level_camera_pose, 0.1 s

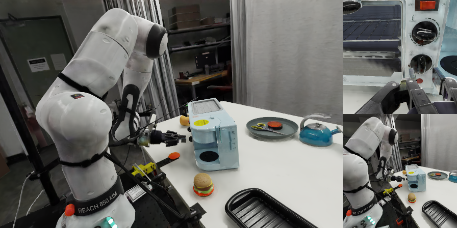R -11 397 757, 97 24 0, 1 -1 -100, 30. Camera 492, -6 32 95, 98 18 0
R497599439597524500501499400030

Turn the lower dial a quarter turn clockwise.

R501600439596527499501493400030
